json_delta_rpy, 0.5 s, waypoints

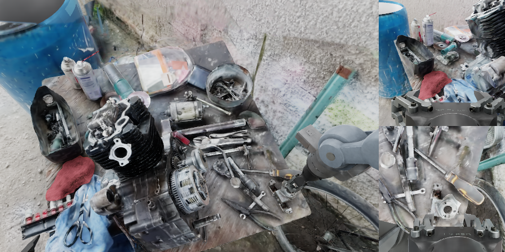R 296 -293 94, 1 0 -100, 33 -94 0, 58. L 297 447 235, 74 -33 -59, -40 -92 2, 103. Camera 124 76 901, 48 -10 -87, -20 -98 0

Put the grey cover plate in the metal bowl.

{"right": {"position": {"x": -2.8, "y": -0.1, "z": -8.9}, "rotation": {"roll": 0.4, "pitch": 0.3, "yaw": -0.1}, "grip": 0.57}}
